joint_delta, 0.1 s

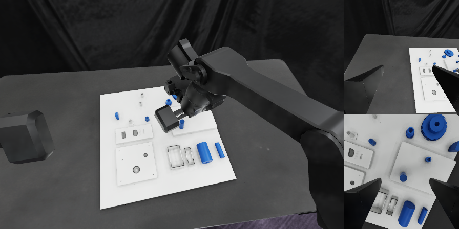R joints 21 122 106 -61 -1 0, 432 -79 85, 20 9 -98, 37 -93 -1, 86. L joints 0 69 74 -44 1 -1, 348 246 280, 77 -2 -64, -1 -100 2, 86. Camera 171 22 537, 51 -12 -85, -18 -98 4

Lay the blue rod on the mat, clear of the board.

R504517513492498499500
